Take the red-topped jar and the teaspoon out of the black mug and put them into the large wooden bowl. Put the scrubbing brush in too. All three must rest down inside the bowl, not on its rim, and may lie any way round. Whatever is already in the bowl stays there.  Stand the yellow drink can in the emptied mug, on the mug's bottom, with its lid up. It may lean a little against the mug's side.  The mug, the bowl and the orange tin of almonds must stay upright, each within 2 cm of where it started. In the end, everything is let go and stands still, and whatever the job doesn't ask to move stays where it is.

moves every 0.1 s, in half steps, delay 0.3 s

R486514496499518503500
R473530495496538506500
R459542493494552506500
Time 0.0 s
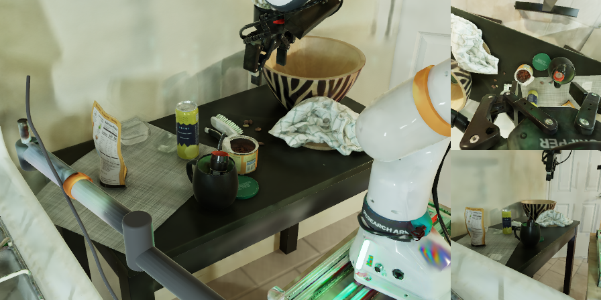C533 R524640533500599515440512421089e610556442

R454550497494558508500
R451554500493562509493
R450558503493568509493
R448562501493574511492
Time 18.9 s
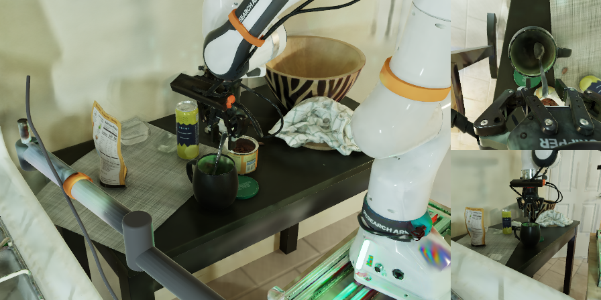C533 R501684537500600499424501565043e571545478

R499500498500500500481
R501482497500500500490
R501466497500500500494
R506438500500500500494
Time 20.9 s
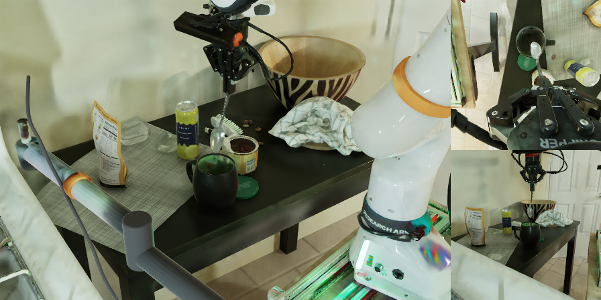C533 R504650538500600502424498565007e587546458

hold
hold
hold
hold
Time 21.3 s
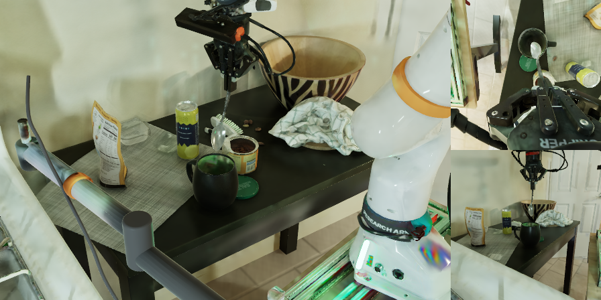C533 R504649537500600500424500565007e587546458

R514500521499504503494
R527500541497510503494
R552498581496518508494
R571496611495524510494
R582494637494530513494
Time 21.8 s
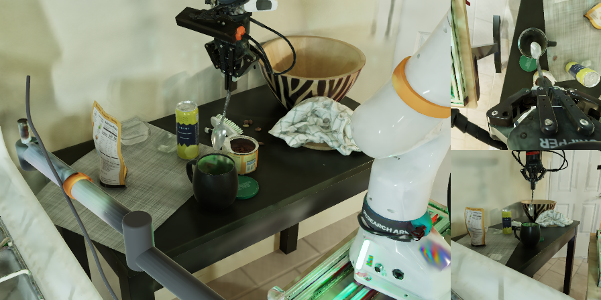C533 R506648539499600500425500566007e587546458

R584496651493532515494
R583498658493534515494
R580500661492534513494
R578500663492534513494
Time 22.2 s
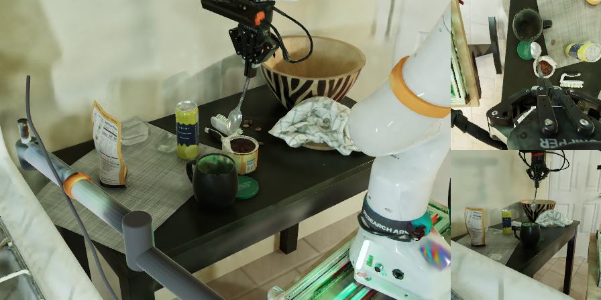C533 R517646553494600498433498574007e587545461

R578500663492534513494
R581500665491534512494
R583498664491534512494
R583498664489532510494
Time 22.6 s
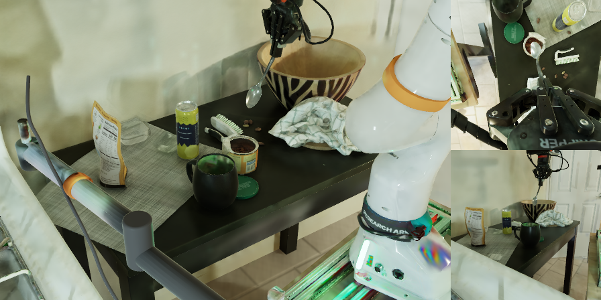C533 R532644575485599497448495585007e584545470

R582500666489532510494
R582508668489532510494
R584518672489534510494
R585540670489534510494
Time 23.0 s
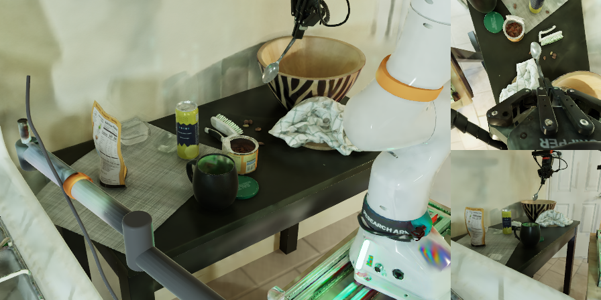C533 R549641600475597497467494594007e581546487

R584560668489534510494
R576594658487532511494
R571622647487532511494
R557652626487532511494
